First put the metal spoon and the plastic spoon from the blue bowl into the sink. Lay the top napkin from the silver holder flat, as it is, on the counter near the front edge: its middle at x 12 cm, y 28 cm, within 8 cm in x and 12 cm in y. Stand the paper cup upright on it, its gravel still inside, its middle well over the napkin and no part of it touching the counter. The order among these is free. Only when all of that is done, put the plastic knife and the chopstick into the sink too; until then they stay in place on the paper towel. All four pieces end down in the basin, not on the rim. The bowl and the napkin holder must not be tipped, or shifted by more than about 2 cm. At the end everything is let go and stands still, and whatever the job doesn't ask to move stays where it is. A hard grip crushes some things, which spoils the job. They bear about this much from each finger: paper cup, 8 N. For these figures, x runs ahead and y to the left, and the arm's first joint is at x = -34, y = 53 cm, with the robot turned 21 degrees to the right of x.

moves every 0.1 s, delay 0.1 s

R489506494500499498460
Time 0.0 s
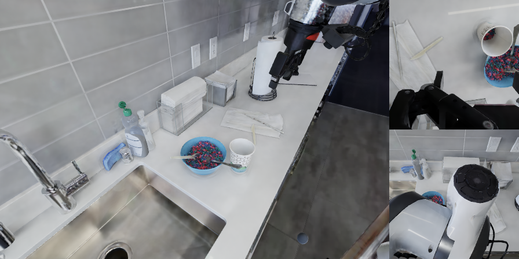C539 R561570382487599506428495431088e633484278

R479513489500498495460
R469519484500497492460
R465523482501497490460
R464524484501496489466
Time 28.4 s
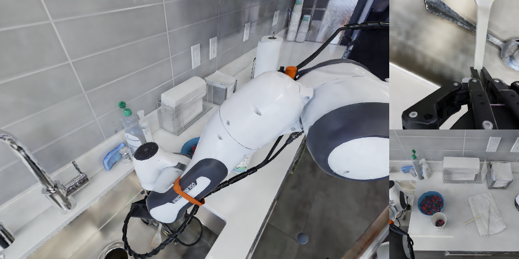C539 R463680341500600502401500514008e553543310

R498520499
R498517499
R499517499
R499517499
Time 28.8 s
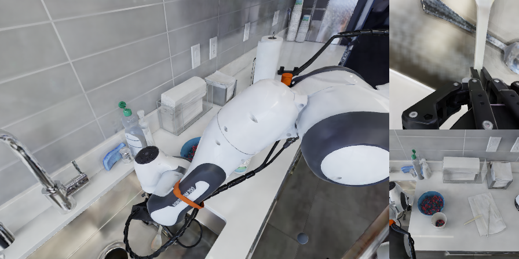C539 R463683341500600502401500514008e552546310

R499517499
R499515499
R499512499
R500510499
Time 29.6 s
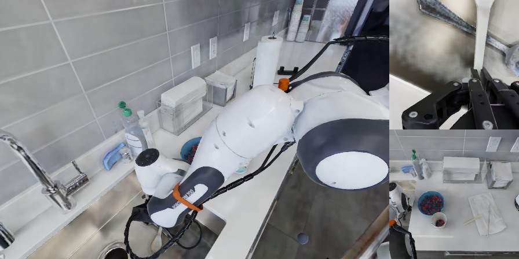C539 R463686341500600502401500514008e552549310

R501506500
R501503499
hold
R501498498
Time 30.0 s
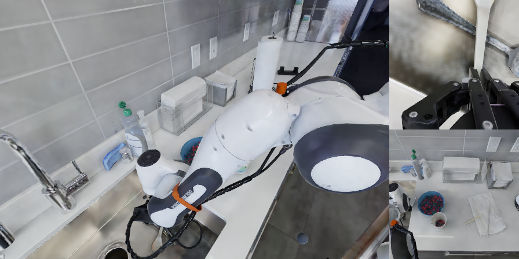C539 R462688342500600500401499513008e552551310

R502497498
R502498498
R502498498
R501498498
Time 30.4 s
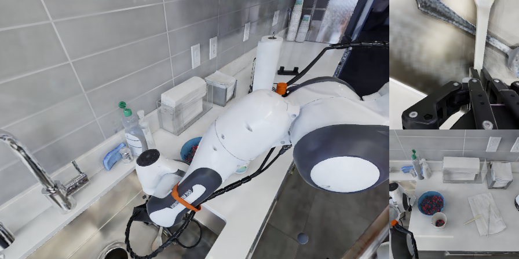C539 R462688342500600500401500513008e551551311

R501498498
R501498498
R501498499
R501498499
R501498500
R501498500
R501498500500500500523
R501497500500500500523
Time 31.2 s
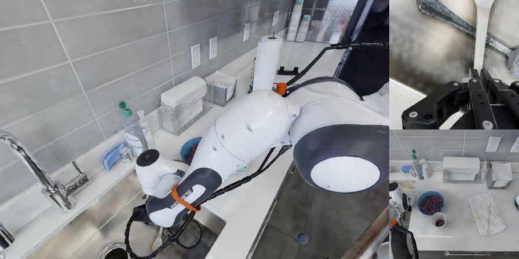C539 R462688341500600500401500513008e551551310

R501493500500500500523
R502490499500500500513
R502476499
R503464498
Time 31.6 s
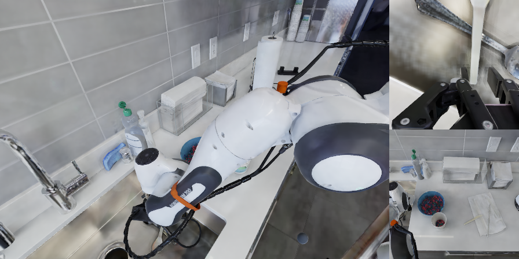C539 R462686342500600500401500513032e552550310

R503455496
R503449494
R501449490
R498451487
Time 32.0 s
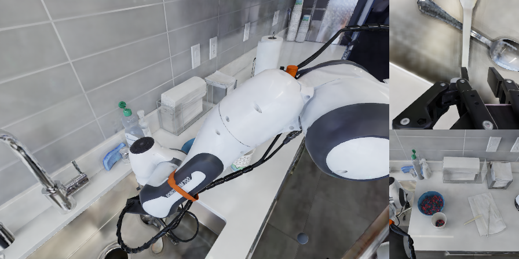C539 R460674342500600500401500513032e553542310

R494455483
R490458481
R489460483501502500500
R488460486502503500500
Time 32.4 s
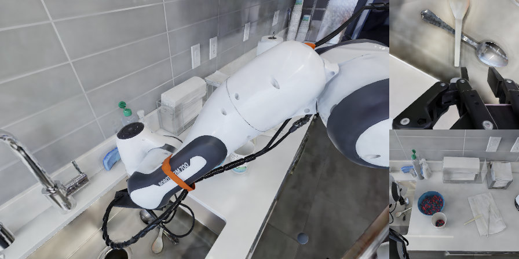C539 R457659338500600499401500511032e556534307

R493459498502505501500
R498458509502505502500
R506461521503506502500
R514465529503506502500
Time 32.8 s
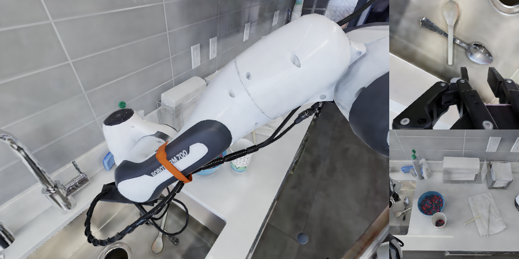C539 R454647336498600499401498513032e558528306

R522470534503506502500
R526474535502506502500
R528476535502505503500
R528478535502505503500
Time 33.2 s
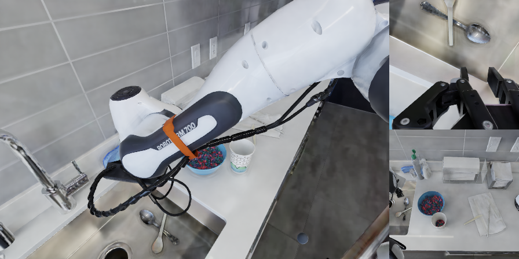C539 R457637346496600501402496518032e562522307

R528479536503504504500
R527481536504504505500
R526482537504504506500
R526484537504504506500
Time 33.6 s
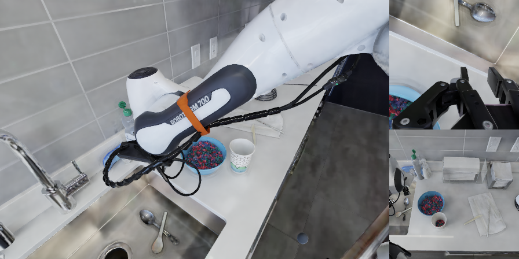C539 R465630356495600502403494522032e568516309

R526484538504504507500
R526485538504505507500
R527485538504505507500
R527486538504505507500
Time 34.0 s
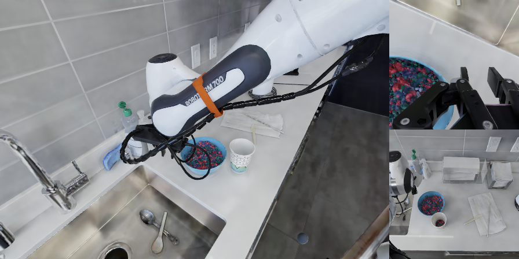C539 R472625368491599505404490526032e573511311

R526487539504505507500
R526487539504505507500
R526488540504505507500
R526488540505505507500
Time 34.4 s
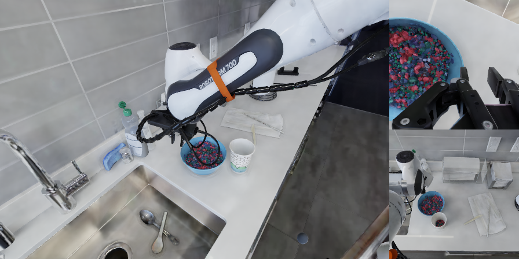C539 R480622379487599507406485531032e578507313

R526489540505505506500
R526489540505505506500
R525489540505505507500
R525489541505505507500
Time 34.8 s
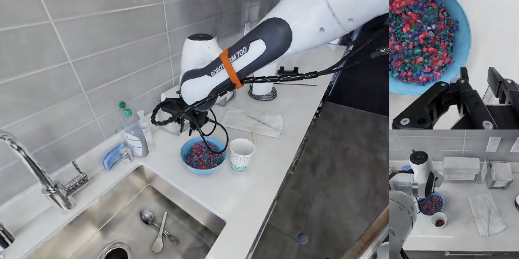C539 R488618390483598510409480535032e583505316

R525490541505505507500
R525490542505505506500
R525491542505505506500
R525491542505506506500
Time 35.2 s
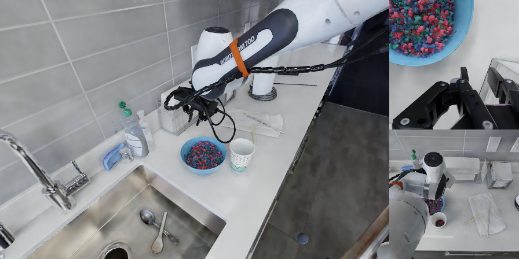C539 R496616402478597512412475540032e586504318

R525491543506506507500
R525491543506506507500
R526492543506505506500
R526492543505505506500
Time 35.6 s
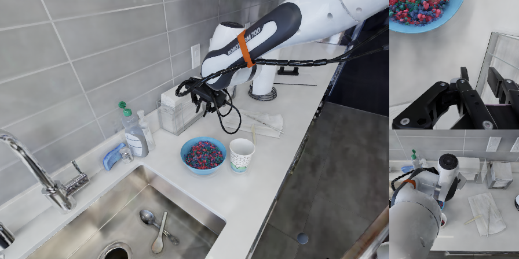C539 R503613414474595516415470544032e589503321

R525492543505505506500
R524491544506505506500
R522491545506505506500
R520491546506505506500
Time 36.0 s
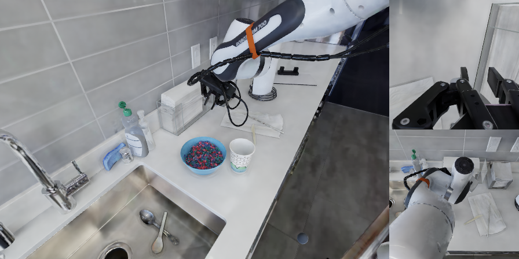C539 R512612425471594519419465547032e592503324

R519491548505505506500
R519492550505506506500
R519494551505506505500
R518497553505505505500
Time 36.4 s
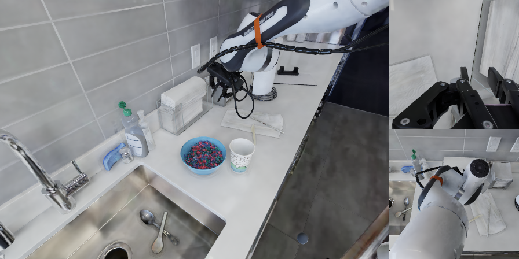C539 R520608435467592523423460551032e595504327

R517500553505505505500
R517501554505505505500
R518501555505505504500
R518501555505505504500
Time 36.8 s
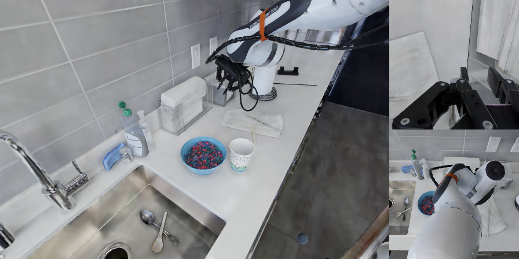C539 R528606447465590526428456553032e598506331

R518501555505504504500
R518501555504504504500
R518502555504504504500
R519502555503504504500
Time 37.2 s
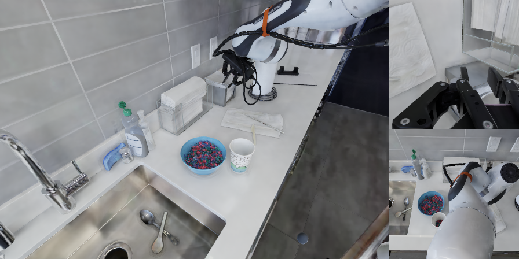C539 R535604460463588531432452555032e599509337

R519503555503503503500
R519503555503503503500
R511505543502502502500
R509506541502502502500
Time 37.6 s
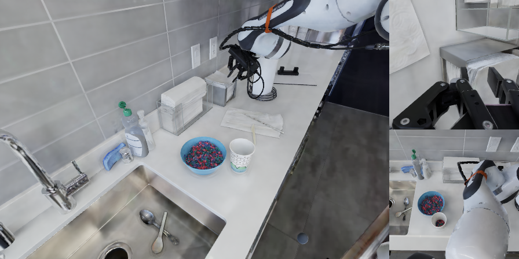C539 R542603472462586534435449556032e601514342

R507506538502502502500
R507506537502502502500
R505506531
R504508529
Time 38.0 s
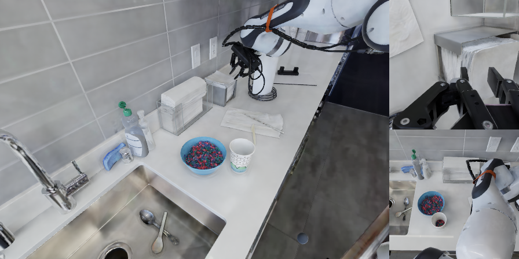C539 R545603479461585535437448557032e602519347

R502509526
R502510525
R502510524
R502510522
